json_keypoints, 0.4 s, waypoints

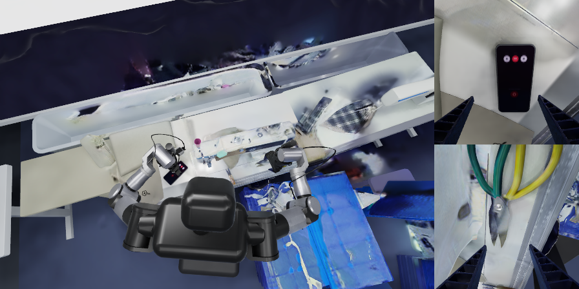R 370 -348 62, 9 15 -98, -86 -49 -15, 64. L 305 236 77, 5 -3 -100, -62 -78 -1, 97. Camera 38 -43 1338, 33 1 -95, 7 -100 1
{"right": {"points": [358.7, -366.3, 180.0, 405.7, -327.9, 68.4, 333.9, -368.8, 55.4]}, "left": {"points": [299.0, 239.2, 196.8, 268.1, 189.9, 76.5, 341.1, 281.7, 77.3]}}

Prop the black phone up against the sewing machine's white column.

{"right": {"points": [394.4, -412.1, 168.6, 441.7, -379.9, 55.0, 359.9, -397.6, 47.1]}, "left": {"points": [299.8, 223.9, 163.6, 262.2, 178.4, 44.0, 336.5, 268.3, 43.3]}}
